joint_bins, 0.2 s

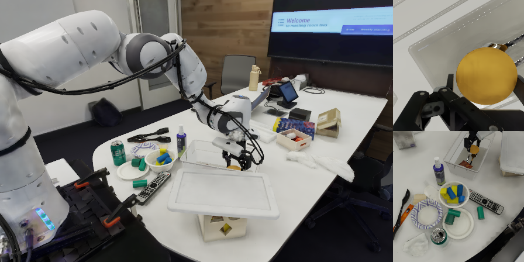R joints -8 69 -5 -74 4 142 -11, 693 -149 42, -2 -2 -100, 6 100 -2, 74. Camera 0 -570 635, 65 62 -44, 69 -73 -1

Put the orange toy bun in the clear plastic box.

128 128 128 129 127 127 129 238
